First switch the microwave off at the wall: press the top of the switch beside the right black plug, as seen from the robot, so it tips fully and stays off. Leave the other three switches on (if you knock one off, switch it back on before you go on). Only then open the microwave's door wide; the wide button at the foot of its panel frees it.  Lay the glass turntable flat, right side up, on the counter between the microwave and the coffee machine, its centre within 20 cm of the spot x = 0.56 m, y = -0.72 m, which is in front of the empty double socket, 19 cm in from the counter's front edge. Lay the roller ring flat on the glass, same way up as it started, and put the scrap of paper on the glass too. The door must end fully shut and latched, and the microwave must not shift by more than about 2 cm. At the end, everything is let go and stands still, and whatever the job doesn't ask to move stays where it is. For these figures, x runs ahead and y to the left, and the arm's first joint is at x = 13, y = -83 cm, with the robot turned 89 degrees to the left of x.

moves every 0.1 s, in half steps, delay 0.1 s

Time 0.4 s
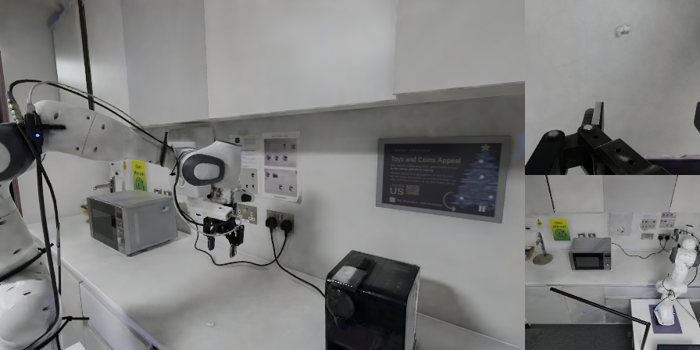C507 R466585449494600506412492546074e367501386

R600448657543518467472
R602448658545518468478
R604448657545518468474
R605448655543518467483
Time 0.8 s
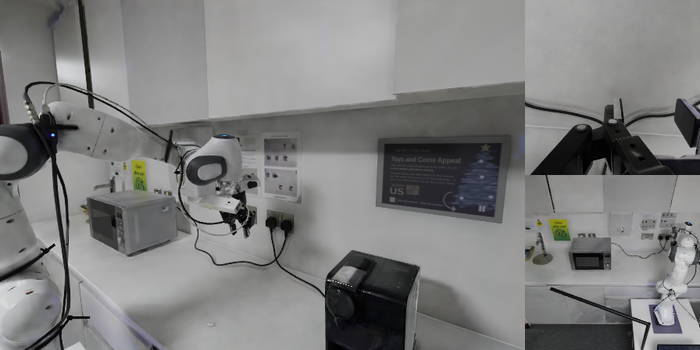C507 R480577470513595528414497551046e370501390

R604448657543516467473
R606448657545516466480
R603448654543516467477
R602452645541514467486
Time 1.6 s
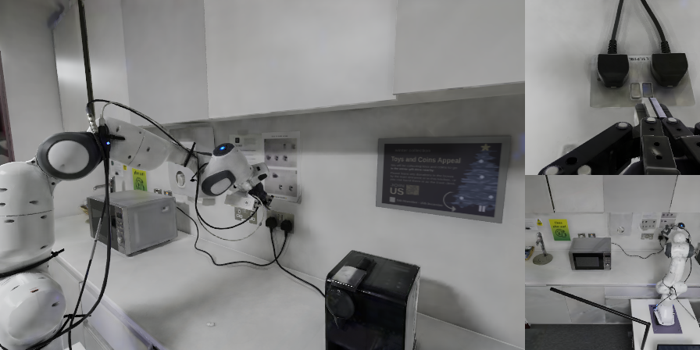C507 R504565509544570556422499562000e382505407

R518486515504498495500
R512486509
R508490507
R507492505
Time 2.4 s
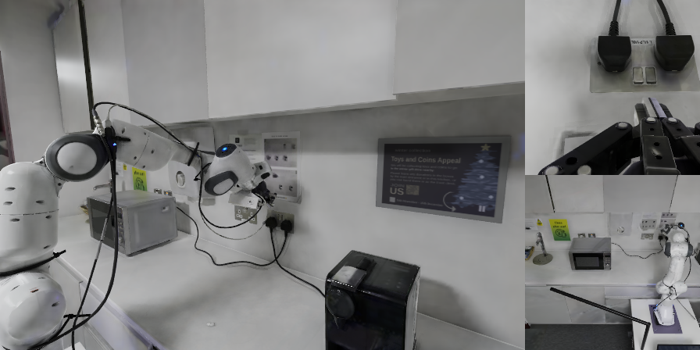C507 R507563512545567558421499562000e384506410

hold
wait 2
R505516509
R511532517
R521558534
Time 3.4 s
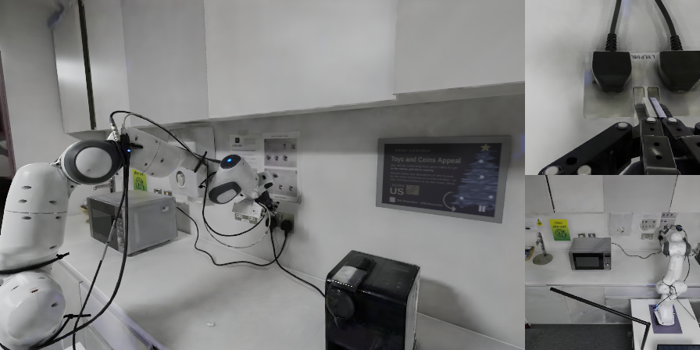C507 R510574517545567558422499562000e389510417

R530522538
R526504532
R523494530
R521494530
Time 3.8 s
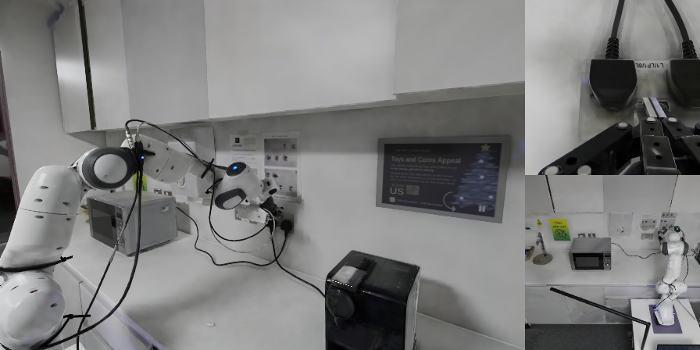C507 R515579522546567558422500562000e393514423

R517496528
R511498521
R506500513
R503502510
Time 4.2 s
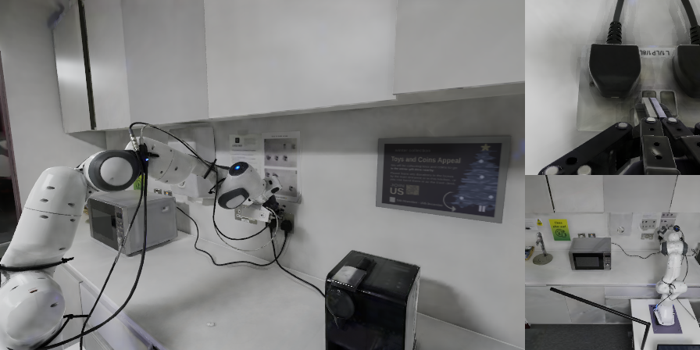C507 R517578525547566558421501562000e395516425

R501502509
R501502509
R501502509
R491500496
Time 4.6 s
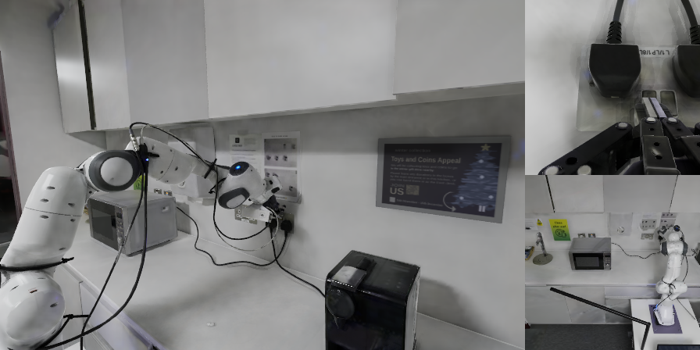C507 R517578525546567558421501562000e395516425

R481500484
R469484464
R455468446
R442438428
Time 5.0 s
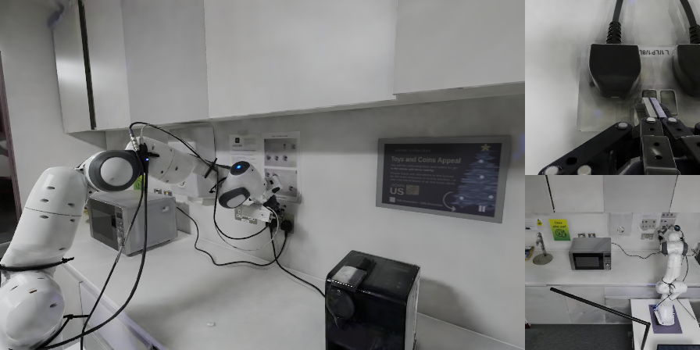C507 R517578525546567559421500562000e395515424

R433412414
R434414416
R434430423
R443464441
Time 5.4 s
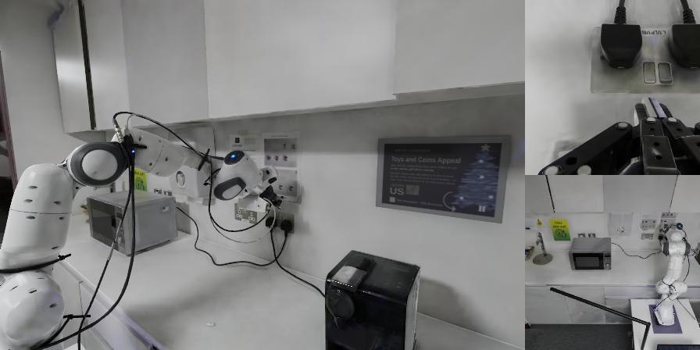C507 R514566518547565559422501562000e390510417

R454492458
R462510470
R468514477
R471512480
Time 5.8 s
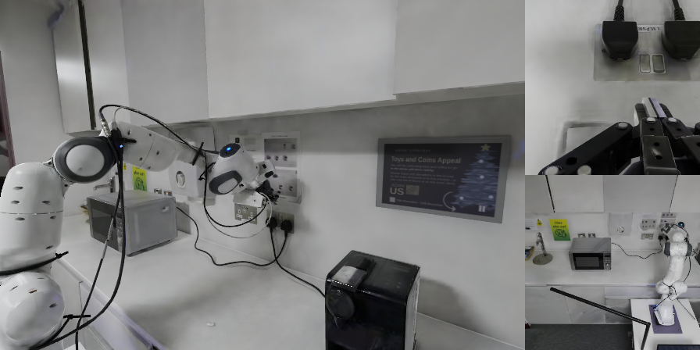C507 R511562514547566559421500562000e386507413

R473506481
R475504482
R478504485
R485504490
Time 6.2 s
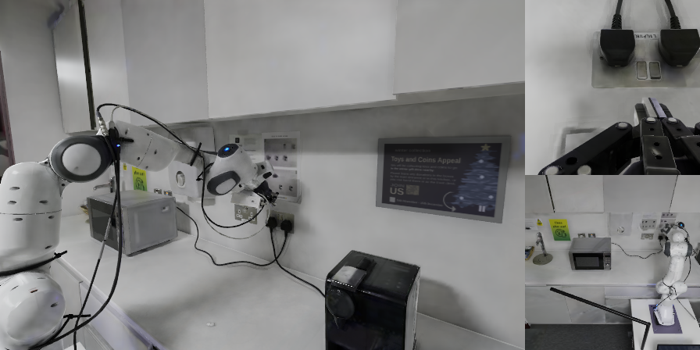C507 R509562513546567559422500562000e385507411

R493504495
hold
R506502502
R507500505
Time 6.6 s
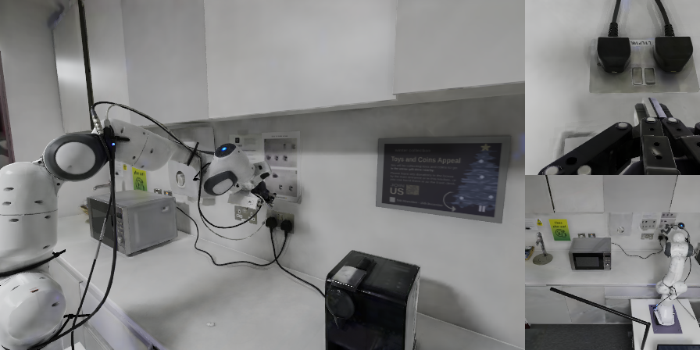C507 R506563511545567558421499562000e383506410

R507500505
R507500505
R507500505
R507500505
R507500505
R507500505
R503500508e502502505
R492502516e500502504
R472504528499498502500e495500502
R450508541499498504500e489498500
R425512554498496506500e482496497
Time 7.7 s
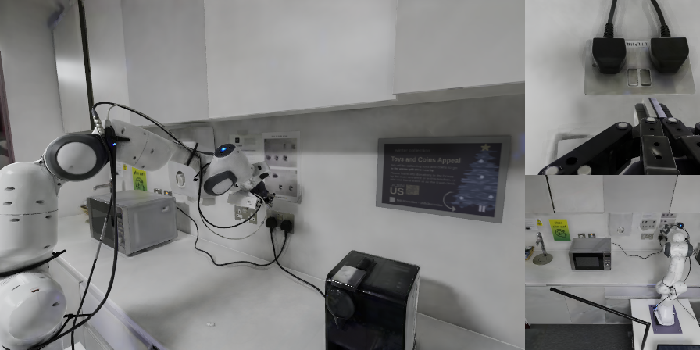C507 R505563513545568558421499561000e383506410

R400518564495494507500e476492495
R374522569494492509500e470490488
R351524568494490510500e464488482
R330524567493490512500e459484473
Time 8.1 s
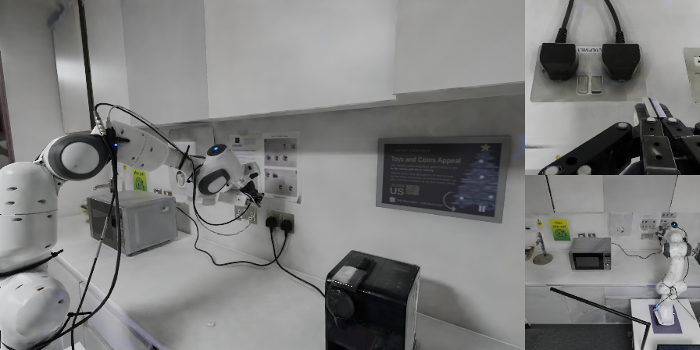C507 R492566525541571558419499559000e381506412

R313524560493490512500e456482465
R297526554491490512500e453482460
R283528544492490510500e451482455
R272530533490488509500e453482449
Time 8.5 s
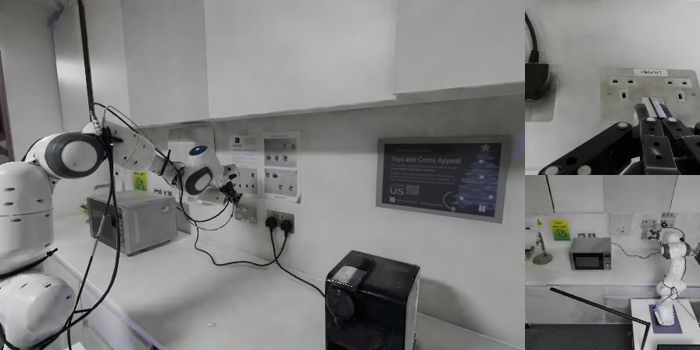C507 R466570539534575557416497554000e376505411

R266532522491488507500e455482446
R262534510490488505500e456484442
R262536495490488503500e459484439
R262536482491490501500e465486435
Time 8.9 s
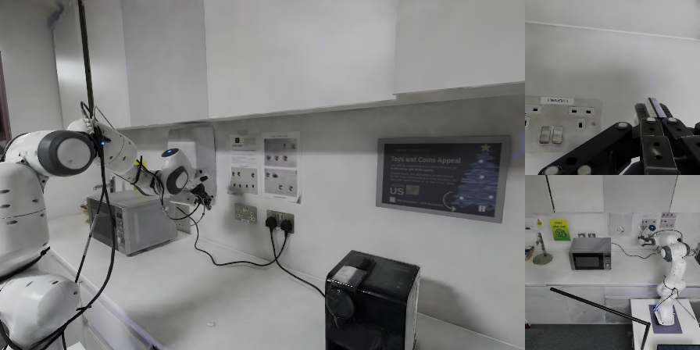C507 R431575548529578556412498548000e370503407

R266534467494490500500e469488432
R271534454496490499500e474488430
R283532441499488497500e479490427
R293530430500488496500e483492427
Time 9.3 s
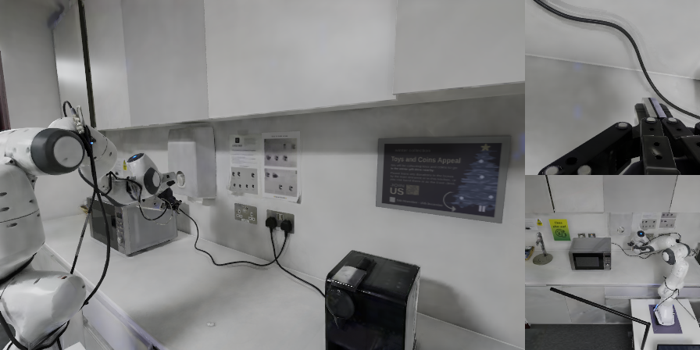C507 R395581548526579556409500542000e366502402

R305530422501488496500e488494427
R319528414504488495500e493496429
R333526411506488496500e498496428
R348524406508490497500e502498430
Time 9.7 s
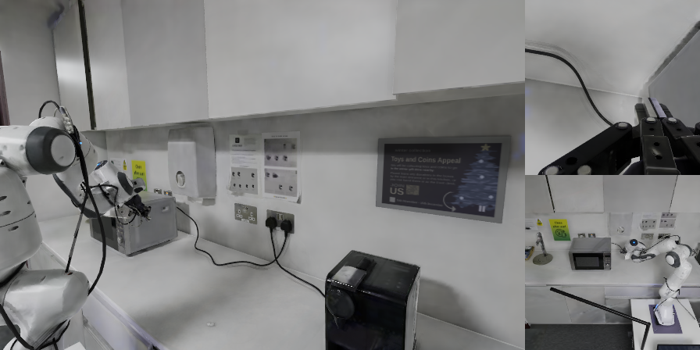C507 R363586542523577560406501534000e364501395

R363522406508490497500e505500433
R379518408510490495500e508500436
R396516410510490495500e511502440
R411514414510490497500e514502443
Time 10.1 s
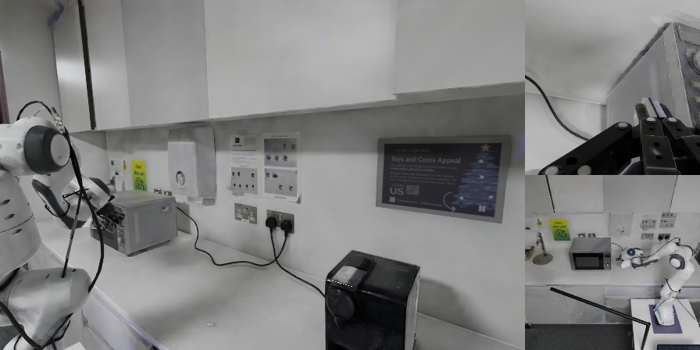C507 R340590531519573565404501527000e364501389

R426512420510492497500e514502448
R442508430510494497500e514504452
R456506438507496498500e512504458
R470502450505496498500e513504462
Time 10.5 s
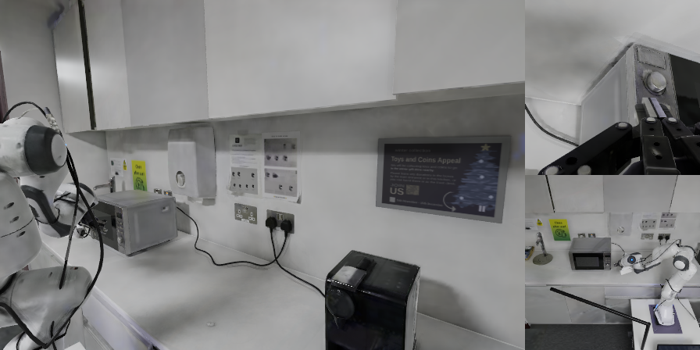C507 R326592522515570570402500521000e365501385

R486500460e511502468
R498496471e508502473
R506496479
R509496482
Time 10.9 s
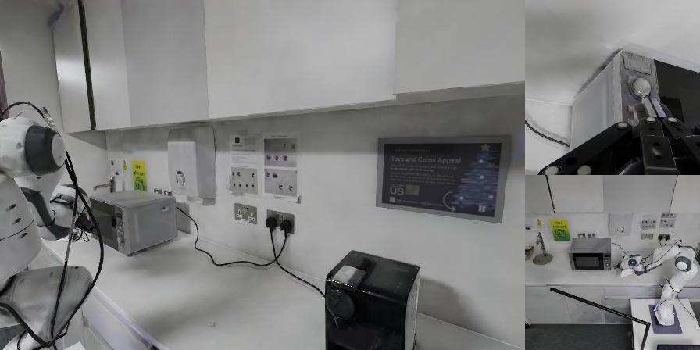C507 R322593519513569571402499518000e365501383

R509496482
R509498482
R509498482
R508496484
R506496490
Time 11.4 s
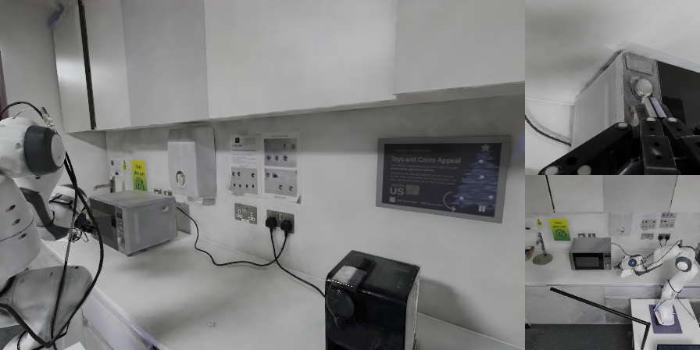C507 R322593518514569571402500519000e366501382

R504498495
R501500498
hold
hold
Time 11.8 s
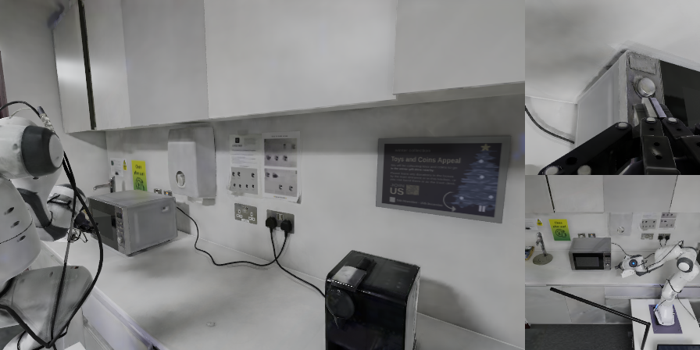C507 R323592516514568572402500520000e366501380

R499502504
R500502504
R500502504
R499502504
R499502504
R499502504
R499502504
R497514514
R495526524
R486560552502500501500
R478590579
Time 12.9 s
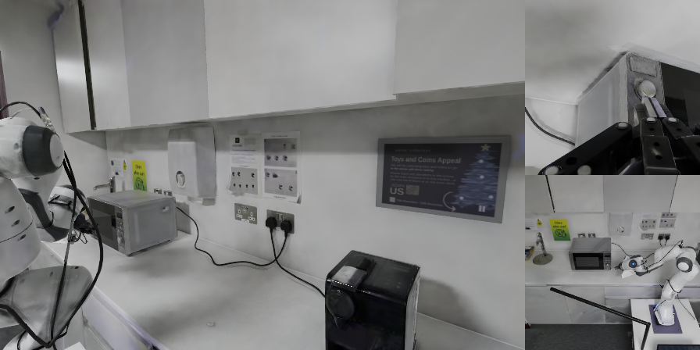C507 R323594517515568572402501520000e365501383

R469616602
R464634615499498504500
R467618607
R470596593499496504500
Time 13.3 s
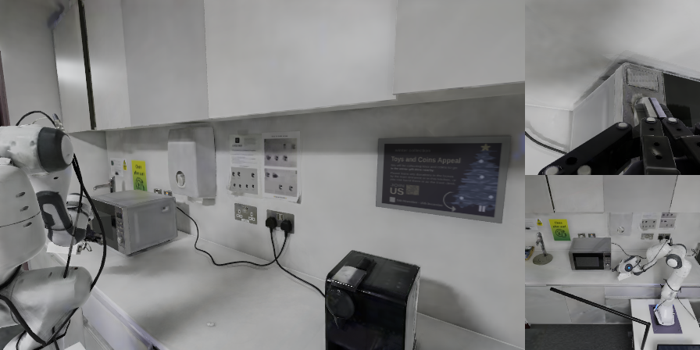C507 R322608527517566573402502521000e359502400

R481582592498496506500
R491576593500496504500
R504570594500496504500
R512568595499496504500
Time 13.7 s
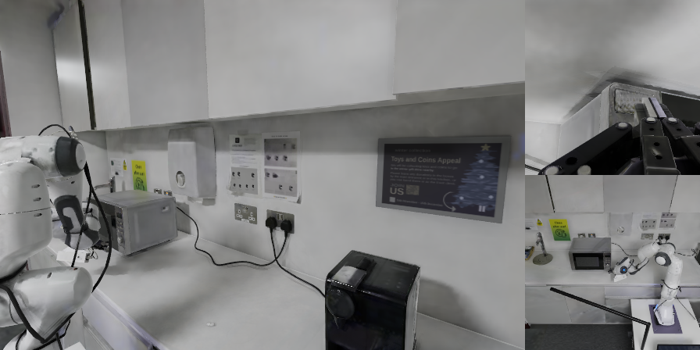C507 R320620539517566573402502521000e354506418

R519552583496496505500
R523534573496496505500
R527518564498496506500
R528508556499496504500
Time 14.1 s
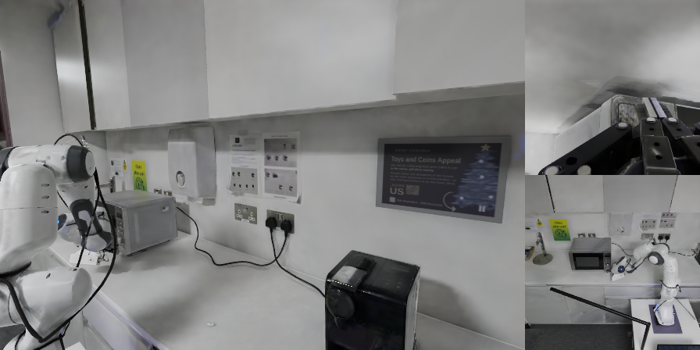C507 R324628551517566573402501521000e352512429

R526504549499494502500
R526504544497494501500
R524502537
R524500533
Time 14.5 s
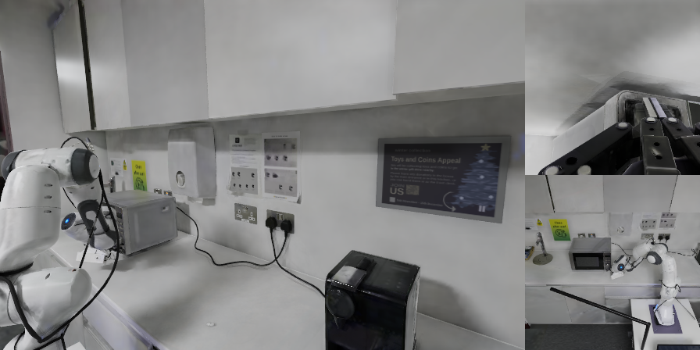C507 R326629555515567573402499521000e353514433

R520498525
R517498522
R507496503
R498492484
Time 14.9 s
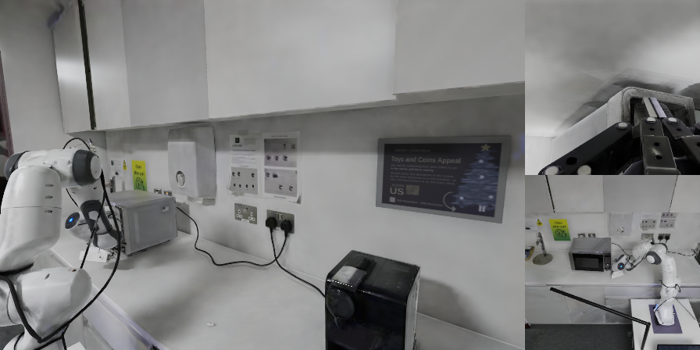C507 R327629557514567573402499520000e353515434

R482488452
R467484420
R459468400499498497500
R461450392499496497500
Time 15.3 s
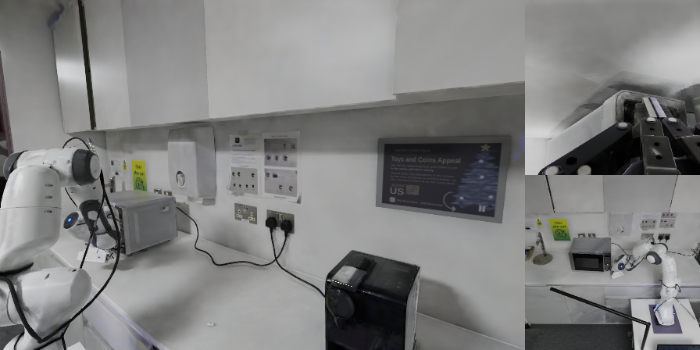C507 R324629554513568572402499518000e353514432

R478406403494488500500
R491378413488478497500
R499394426489480500500
R504400431487480499500
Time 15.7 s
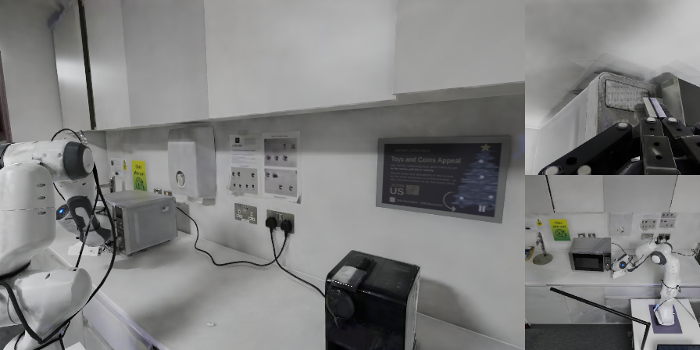C507 R320618548508570571401500511000e355508423

R505418433487480499500
R498424435486478499500
R498420435485476500500
R497420441486474499500
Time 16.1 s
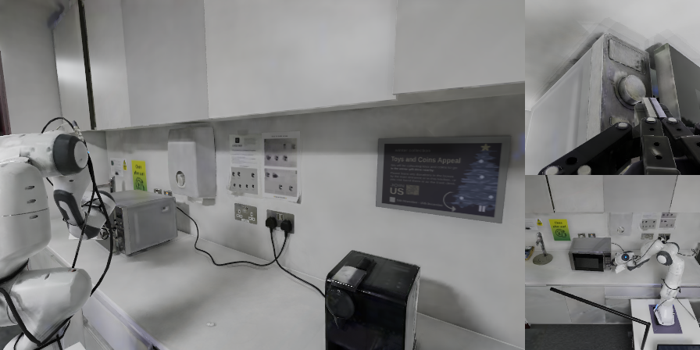C507 R321603546502573568400501501000e358504412

R495430442487476499500
R490422444486472499500
R486446443487478499500
R478424457484468498500
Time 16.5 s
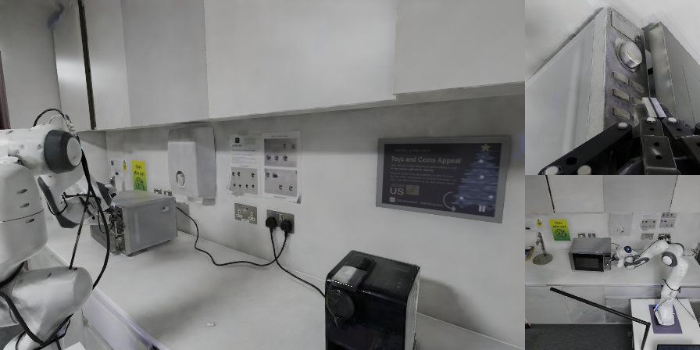C507 R323590545494576565400501490000e360502404

R470402473481460499500
R462382498479452498500
R453372516481446499500
R445406543484446498500
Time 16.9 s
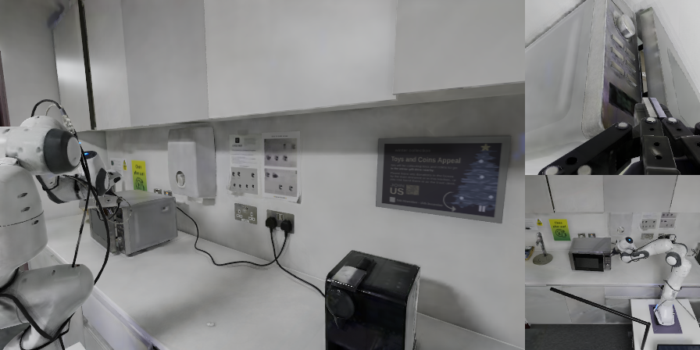C507 R323574546485579559404502473000e363501400

R438446564487446499500
R433494594490446498500
R426524617490446498500
R430536608493456497500
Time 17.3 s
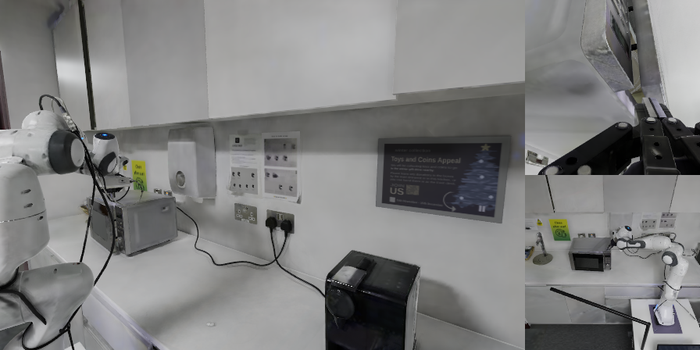C507 R319561558470581550415501447000e359504410

R436532591494464498500
R449524553494476500500
R462512521493486502500
R468504498492492503500
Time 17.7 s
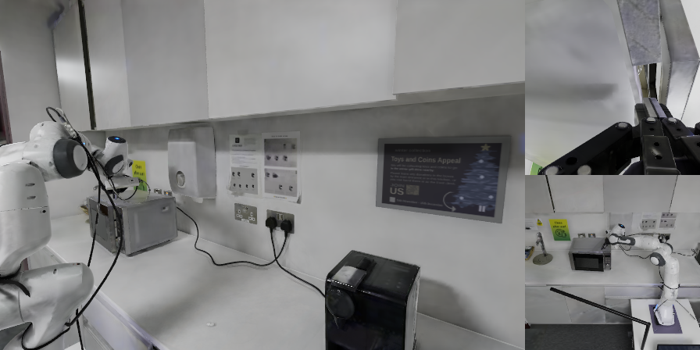C507 R314566571466582546422503437000e351509423

R472500485493494506500
R475502477493494506500
R475506475491494505500
R480506479494496504500
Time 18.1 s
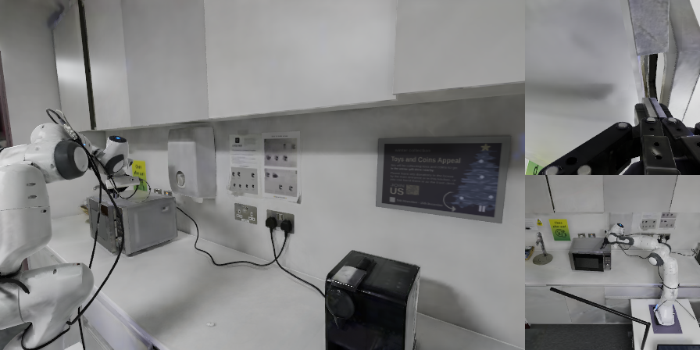C507 R313565572465583545423503436000e350510425

R483504483497498503500
R489500489
R493500491
R499500491
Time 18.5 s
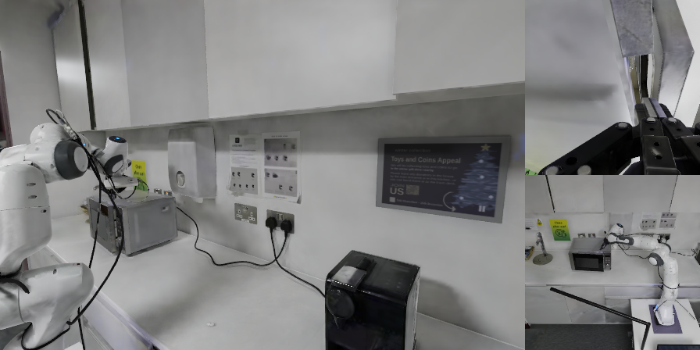C507 R311566571464583542424501434000e350510425

R501500492
R501500492
R500500494
R500500494
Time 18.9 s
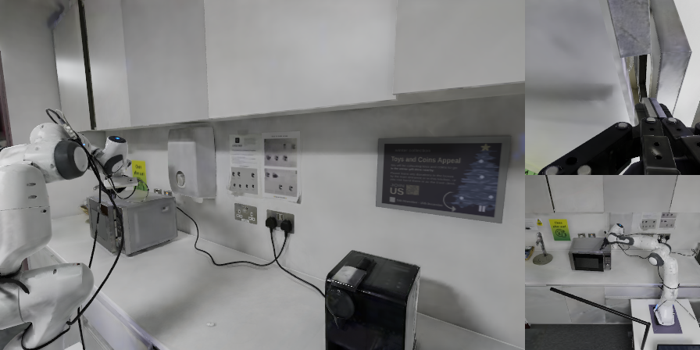C507 R311566570464583542425500434000e350510425

hold
hold
hold
hold
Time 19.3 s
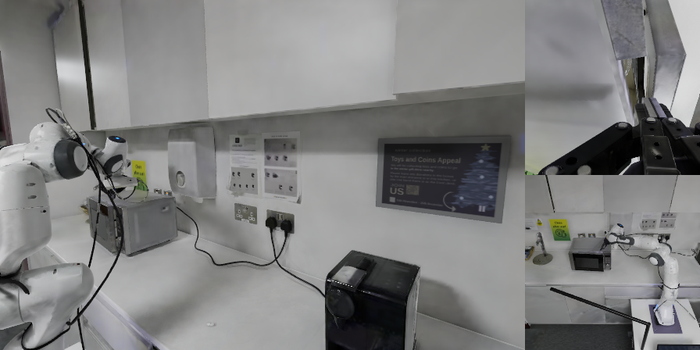C507 R310566569463583542425500434000e350509424

R502500505
R502500505
R502500505
R505516504502498501500
R507530503
R508544501502494501500
R509552499503492503500
R497540490503492503500
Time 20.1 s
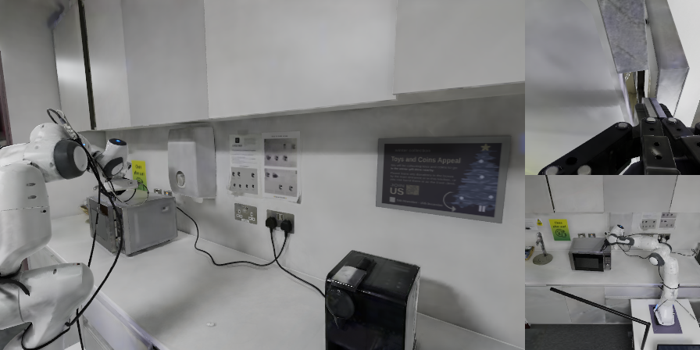C507 R311569569463583542425500434000e350509424

R488526482504494501500
R471514469
R459508456
R442514445503496503500
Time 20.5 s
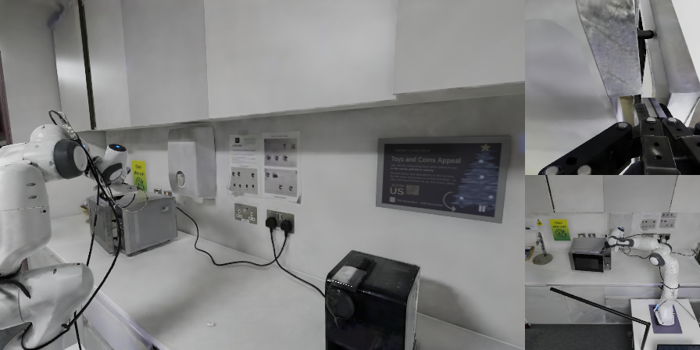C507 R309574567462582542426500433000e350509423

R428522437503498503500
R417530433505500504500
R408532432507502505500
R397526430508502507500
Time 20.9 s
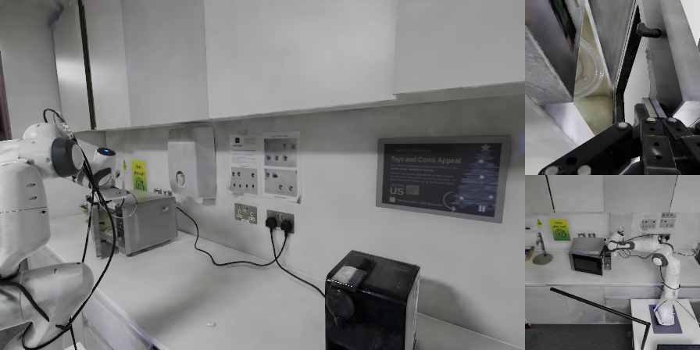C507 R298577559459580543427500431000e350507419

R385520427509502510500
R376512428509502510500
R368508431508502512500
R361510439508500512500
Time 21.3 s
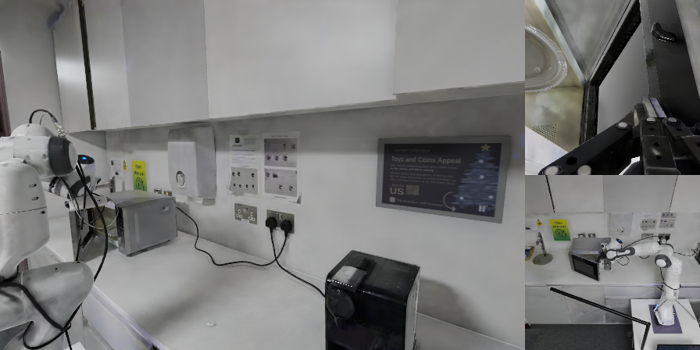C507 R280580550456576548427501432000e349506414

R354510450508502512500
R346508466510502513500
R339510482511502511500
R335514504511502511500
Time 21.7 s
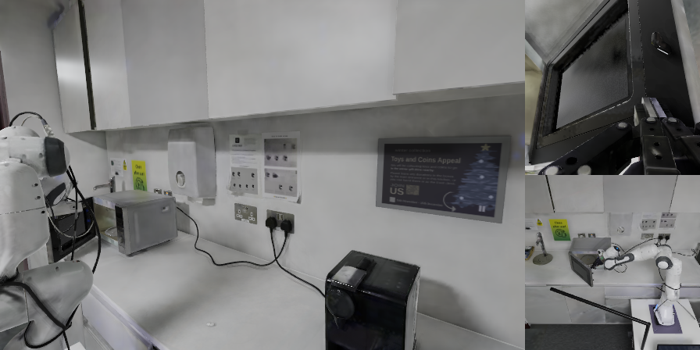C507 R258580540451570552428500431000e344507413

R330514524511502511500
R325514546511504511500
R321514561511504511500
R326514576511504511500
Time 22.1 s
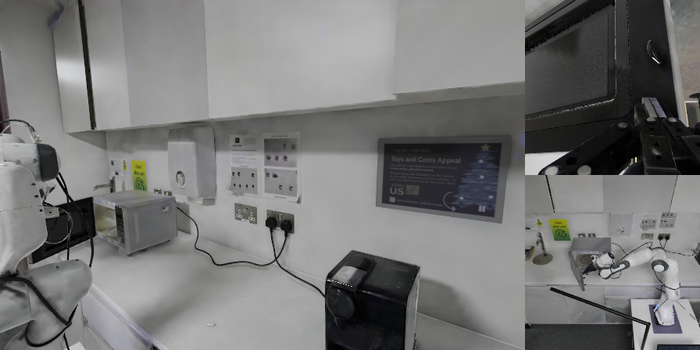C507 R236581538447565555428500431000e334512418

R331514586513504511500
R363512582512504509500
R391512576510502508500
R432508559507502505500
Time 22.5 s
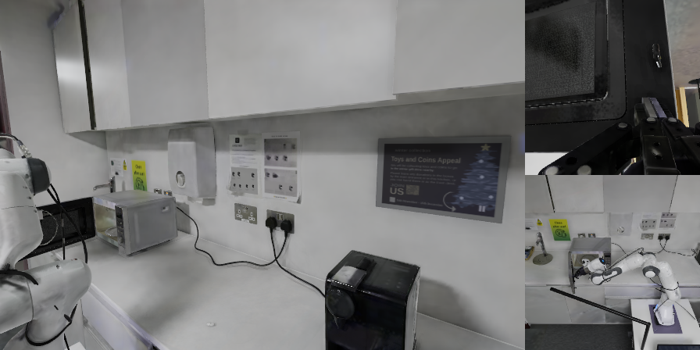C507 R213583545444560558428499431000e320522425

R460504547506502502500
R480502535
R489502528
R493504523
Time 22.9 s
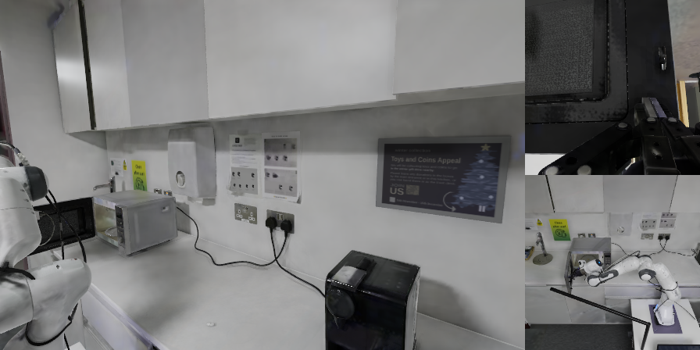C507 R209582548444558559428500431000e316527428

R494506521
R495510517
R496510511
R498508506
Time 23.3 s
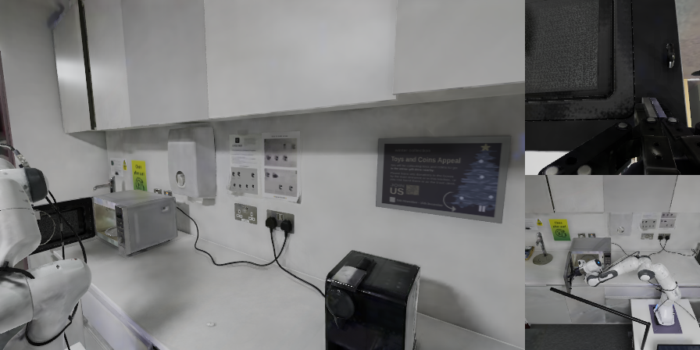C507 R208583550444557560427500432000e315529429

R499502502
hold
R503496499
R503498497
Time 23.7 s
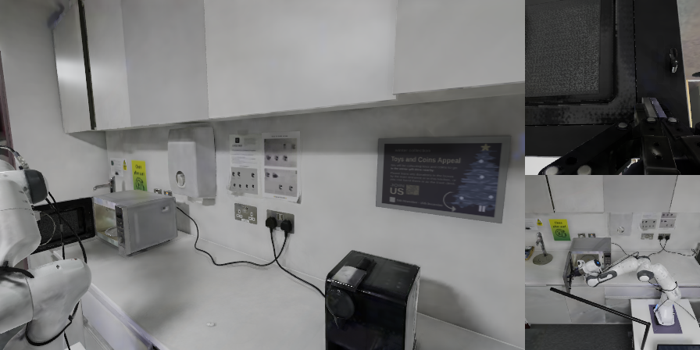C507 R207583551444557560427500432000e315530430

R503500497
R503500497
R503500497
R503500497
R503500497
R501500496
R520502493501502498500
R536502490502504494500
R583506485508508486500
R626506479512512479500
